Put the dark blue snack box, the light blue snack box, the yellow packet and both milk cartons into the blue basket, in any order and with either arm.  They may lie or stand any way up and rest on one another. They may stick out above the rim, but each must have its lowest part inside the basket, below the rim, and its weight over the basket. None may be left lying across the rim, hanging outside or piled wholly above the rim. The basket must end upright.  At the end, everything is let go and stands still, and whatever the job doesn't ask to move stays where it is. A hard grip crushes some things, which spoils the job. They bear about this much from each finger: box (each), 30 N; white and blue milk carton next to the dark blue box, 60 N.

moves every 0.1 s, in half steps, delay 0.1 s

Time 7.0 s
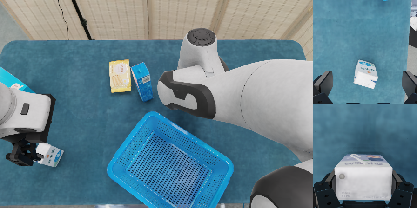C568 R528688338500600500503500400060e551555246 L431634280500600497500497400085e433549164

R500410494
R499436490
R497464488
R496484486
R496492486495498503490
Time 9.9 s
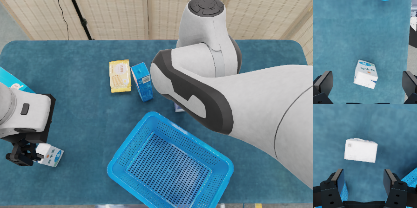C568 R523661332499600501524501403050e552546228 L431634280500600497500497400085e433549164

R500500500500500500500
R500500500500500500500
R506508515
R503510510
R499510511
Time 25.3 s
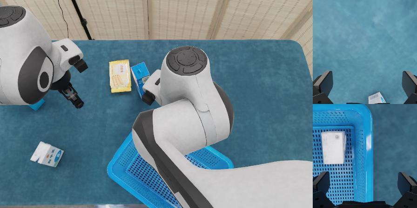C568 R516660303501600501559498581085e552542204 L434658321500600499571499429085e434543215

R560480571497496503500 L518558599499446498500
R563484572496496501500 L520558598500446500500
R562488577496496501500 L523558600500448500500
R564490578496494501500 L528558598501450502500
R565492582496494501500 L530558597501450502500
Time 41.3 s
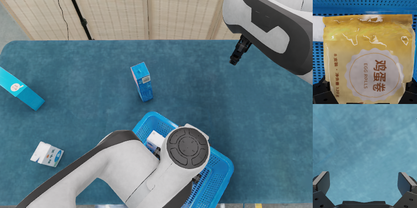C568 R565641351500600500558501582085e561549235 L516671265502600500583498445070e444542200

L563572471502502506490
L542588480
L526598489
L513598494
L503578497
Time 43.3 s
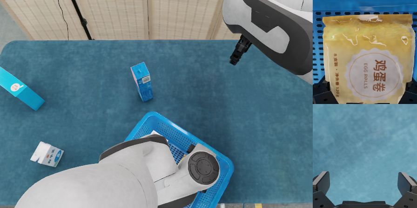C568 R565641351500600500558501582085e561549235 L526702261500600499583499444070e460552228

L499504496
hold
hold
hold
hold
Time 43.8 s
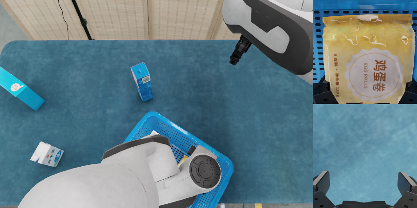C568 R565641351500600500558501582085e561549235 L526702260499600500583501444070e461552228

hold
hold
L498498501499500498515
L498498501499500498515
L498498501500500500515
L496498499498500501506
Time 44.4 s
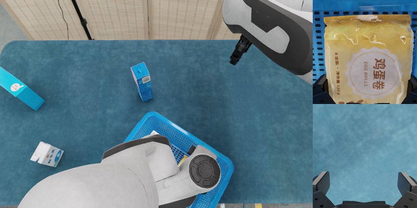C568 R565641351500600500558501582085e561549235 L526702260500600500583500444079e461552228

L496470499
L496440499
L489412499
L480390501
L456386506
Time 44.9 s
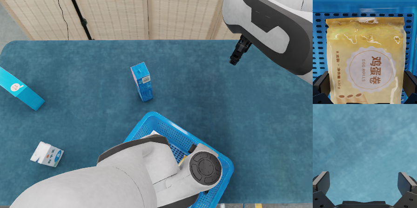C568 R565641351500600500558501582085e561549235 L527698261501600499583499444085e458550225

L435392505503500503500
L409412502
L396430499501496502500
L388446499
L386456500501494502500
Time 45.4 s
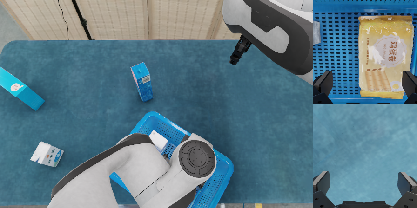C568 R565641351500600500558501582085e561549235 L519684264500600500583500445085e450544211

L387464501
L390468500500494500500
L392470500
L394472499499494498500
L394474499499494498500
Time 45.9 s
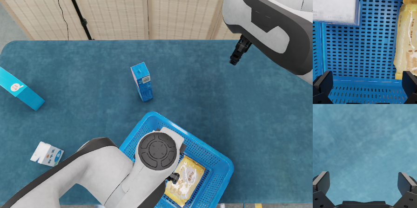C568 R565641351500600500558501582085e561549235 L499679267499600501586501448085e442542198

L396474497499494498500
L396474497498494499500
L398474496497494497500
L400474498499494496500
L400476498499494496500
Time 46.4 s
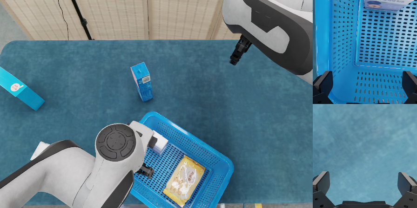C568 R565641351500600500558501582085e561549235 L480677270498600500588502452085e436542190

L402476497499494496500
L402476497499494498500
L400476498
L399476500500496500500
L397478501500496500500
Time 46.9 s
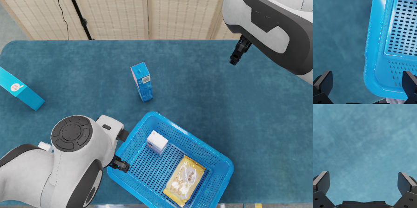C568 R565641351500600500558501582085e561549235 L464676272500600499590500457085e433542184

L397478501
L399478500500498500500
L401478500500498500500
L402480499501498502500
L402480499501498502500
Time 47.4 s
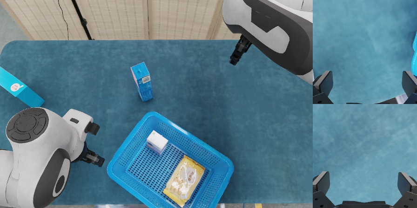C568 R565641351500600500558501582085e561549235 L444674276500600499592500462085e432543181

L402480499500498500500
L403478501500498500500
L404478503
L405480507500498500500
L435482503
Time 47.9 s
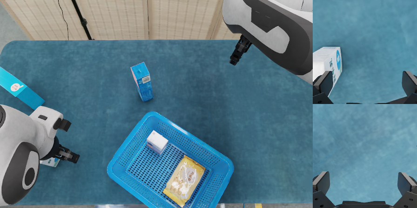C568 R565641351500600500558501582085e561549235 L427673277500600500594500465085e433543180

L441488503
L447494504
L447496504
L457500503494502500500
L462506504494502500500
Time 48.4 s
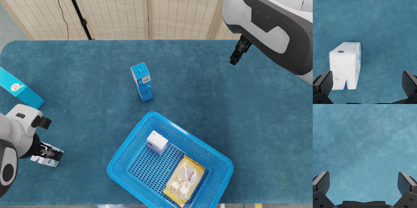C568 R565641351500600500558501582085e561549235 L414671279500600503595501468085e433543180

L468512504494504500500
L470514504494504500500
L471514506494504502500
L471514508
L473512509
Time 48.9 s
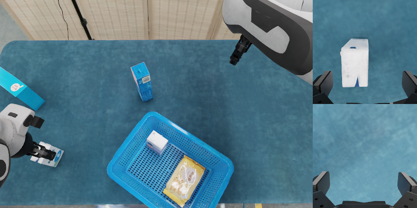C568 R565641351500600500558501582085e561549235 L410672279500600501595500468085e432543184

L475512509
L475512507
L481508505
L485506506
L489504505
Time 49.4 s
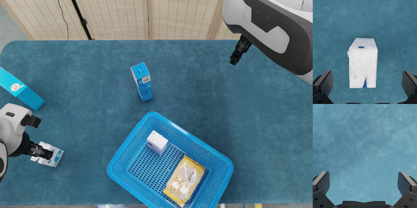C568 R565641351500600500558501582085e561549235 L407673279500600500595500469085e432542187

L491502505
L493502504
L493502504
L493502504
L494504502
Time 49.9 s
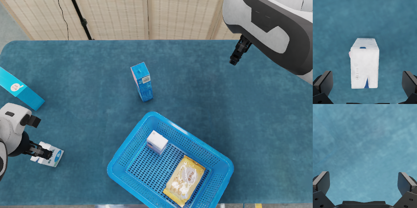C568 R565641351500600500558501582085e561549235 L406673280500600500595500467085e431542188

L496502501
hold
hold
hold
hold
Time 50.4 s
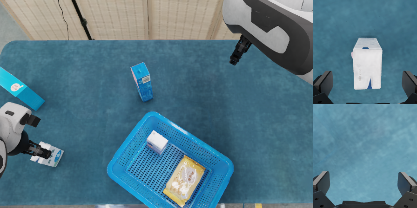C568 R565641351500600500558501582085e561549235 L405674280500600499594500467085e431542189

hold
L502524499
L500552500
L500578500
L499596498
L501576496
L501548498
L502520499499500496460
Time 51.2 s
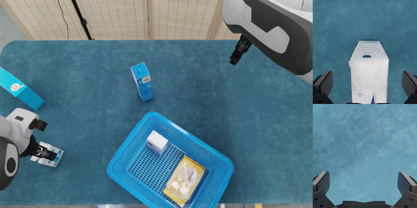C568 R565641351500600500558501582085e561549235 L405685280499600500594501466085e429541201

L503500505501500498460
L504490507503498497460
L505490505503498497462
L507490502503498497478
L508490500503498497487
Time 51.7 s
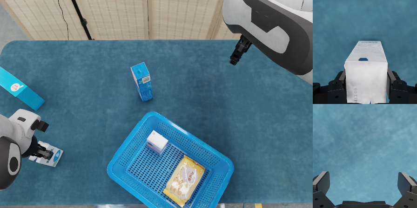C568 R565641351500600500558501582085e561549235 L404687280499600499594501465040e428542204

L508488500503498497489
L508488500503498497489
L508460500503498497489
L510432499
L510404499
L510384499
L510404497
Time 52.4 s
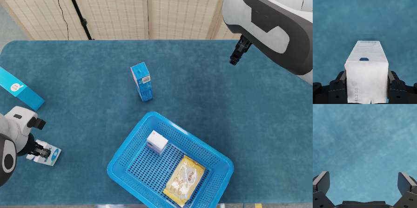C568 R565641351500600500558501582085e561549235 L404682281499600498594500466039e429541200

L511434495
L512464491
L511484489
L511494487
L509494487
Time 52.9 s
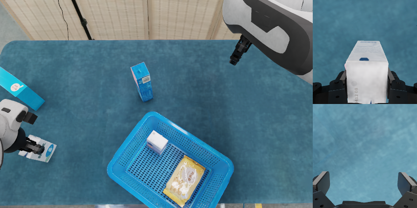C568 R565641351500600500558501582085e561549235 L404672282500600501594501466039e431542189

L508492490
L507490494
L503490497
L501492498
L499496498
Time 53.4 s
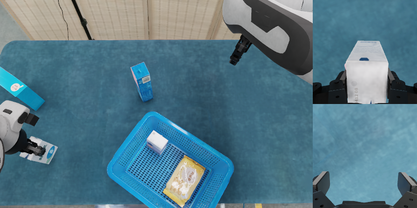C568 R565641351500600500558501582085e561549235 L405672281500600500594500465039e431542188

hold
hold
hold
hold
hold
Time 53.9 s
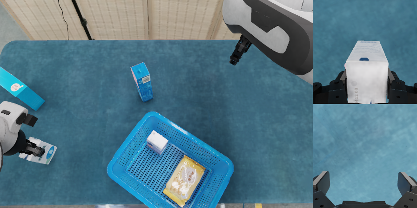C568 R565641351500600500558501582085e561549235 L405671280500600501594500466039e432542186

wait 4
L516480500498492501490
L532458497498484501490
L556446493500472500490
L572438491502464499490
L583440486504460501490
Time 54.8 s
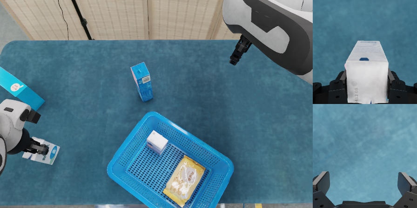C568 R565641351500600500558501582085e561549235 L410668280500600498597499476039e434543183

L588448482504458501490
L594458479504456501490
L595466477502456499490
L595470477502456499490
L593472477502456499490
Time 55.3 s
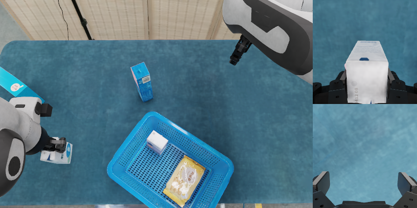C568 R565641351500600500558501582085e561549235 L427661278500600498600500505039e439546172

L592472479504456501490
L591472478504456501490
L591472478504456501490
L591472478504456501490
L592472479504456501490
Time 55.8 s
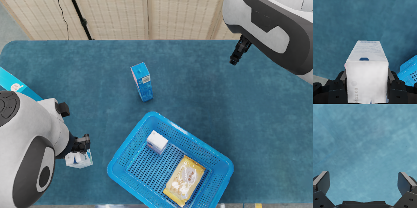C568 R565641351500600500558501582085e561549235 L444657275500600498594500535039e442549165

L590470482502456499490
L593468483502456499490
L593468485502456499490
L596470487502456499490
L595474485502456499490
